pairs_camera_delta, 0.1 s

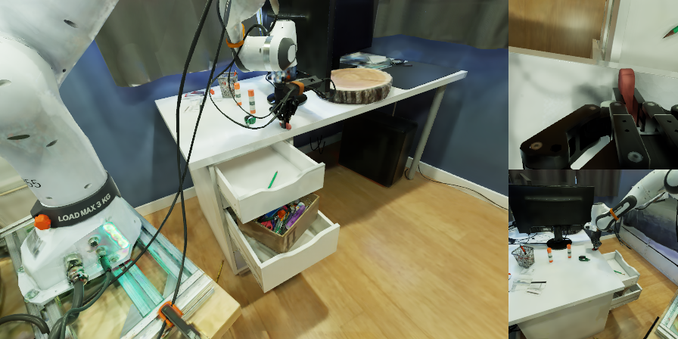R 120 -175 957, 9 81 57, -81 39 -44, 12. Camera 438, -9 -81 -58

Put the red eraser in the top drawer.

position x=-1 y=-4 z=-6 rotation rx=+0.0 ry=-0.1 rz=+0.0 grip=-12
